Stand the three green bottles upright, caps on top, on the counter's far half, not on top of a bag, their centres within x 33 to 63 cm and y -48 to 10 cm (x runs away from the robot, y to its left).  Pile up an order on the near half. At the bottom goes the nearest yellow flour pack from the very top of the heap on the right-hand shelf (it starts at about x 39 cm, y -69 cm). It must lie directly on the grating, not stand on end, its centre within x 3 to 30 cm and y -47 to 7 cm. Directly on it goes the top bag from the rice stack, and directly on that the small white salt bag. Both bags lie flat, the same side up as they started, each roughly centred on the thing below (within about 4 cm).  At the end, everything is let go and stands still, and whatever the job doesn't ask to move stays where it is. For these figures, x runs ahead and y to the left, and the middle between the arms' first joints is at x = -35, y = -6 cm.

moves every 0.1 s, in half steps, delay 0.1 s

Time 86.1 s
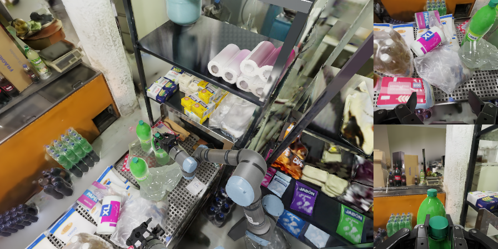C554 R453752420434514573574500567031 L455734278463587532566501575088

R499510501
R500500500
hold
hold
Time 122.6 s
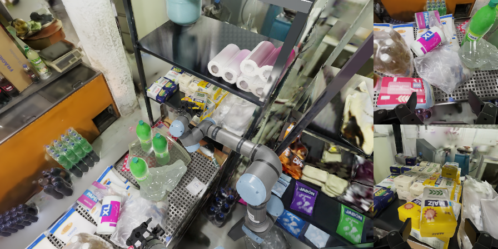C554 R513733461532540586594497466088 L455734278463587532566501575088

R491518517496482466500
R491520517497480462500
R491522519496480457500
R492524518496478452500
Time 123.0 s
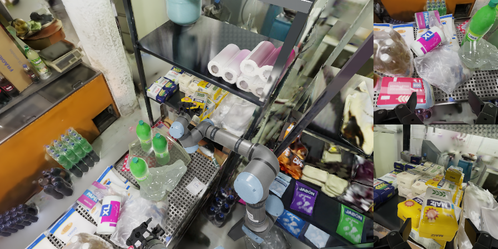C554 R512735463531537588595482474088 L455734278463587532566501575088

R492526518496478449500
R495528518496478446500
R497530517496478443500
R498532515497478440500
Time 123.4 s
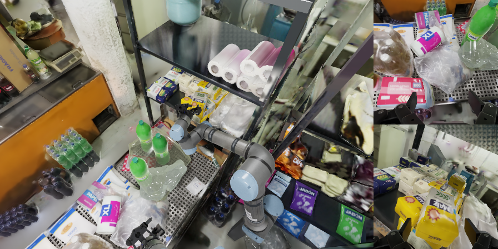C554 R511737465529532590591463483088 L455734278463587532566501575088

R499534514495480439500
R502534511495480436500
R504534510494482435500
R507536507495484433500
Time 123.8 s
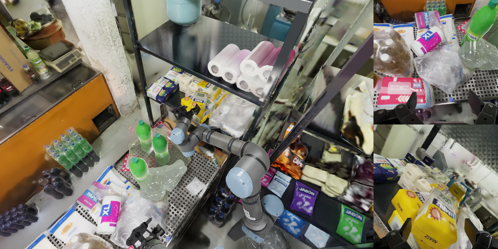C554 R510741466528526592580441492088 L455734278463587532566501575088

R508536506495484433500
R511536503495486433500
R513536502497488435500
R516536499495490436500
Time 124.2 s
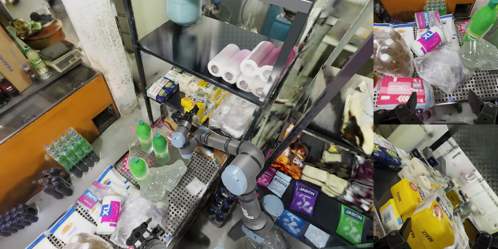C554 R511745467528519594561421498088 L455734278463587532566501575088

R516536496497490438500
R517536495497492440500
R519536494496494443500
R519534494496494446500
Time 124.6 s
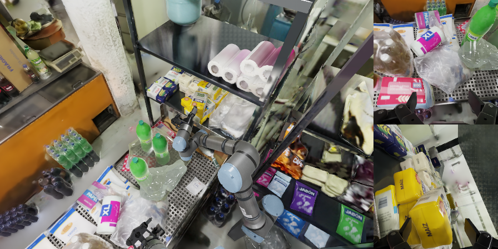C554 R512749466528513595538408502088 L455734278463587532566501575088

R519532494496496452500
R519530494496498455500
R516528494496498460500
R516524494497500465500
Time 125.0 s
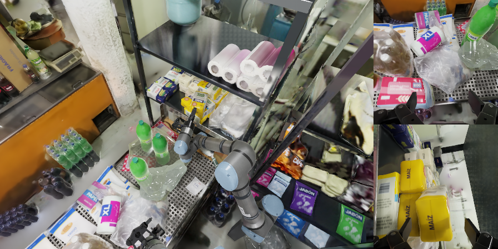C554 R514752465528509595518402504088 L455734278463587532566501575088

R514520495497500470500
R513518496498500477500
R509514497498500483500
R507510499499500490500
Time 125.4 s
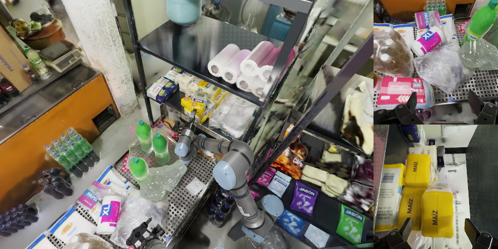C554 R516754464529506595505400505088 L455734278463587532566501575088

R506506500499500493500
R504504502
R503504503
R501504501
